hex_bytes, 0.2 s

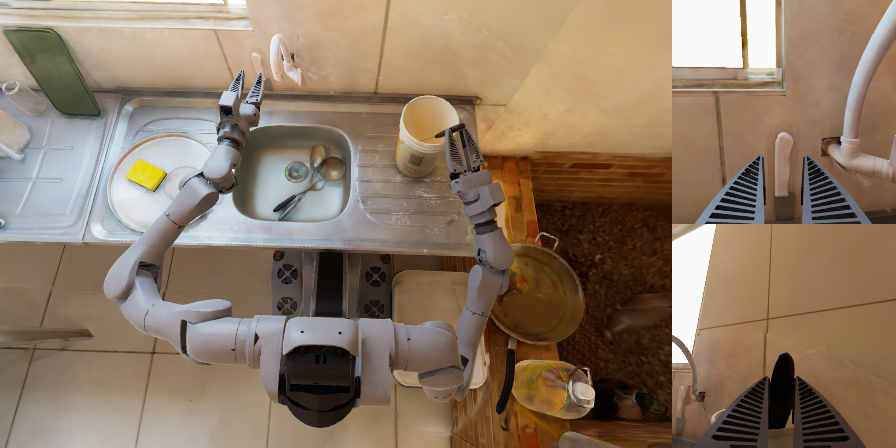R 310 801 535, -32 -36 88, 94 0 34, 28. L -239 847 750, 14 9 99, 99 0 -14, 44. Camera 1402, 0 94 34, 100 0 0

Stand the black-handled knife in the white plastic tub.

800800800800800800909800800800800800800A16
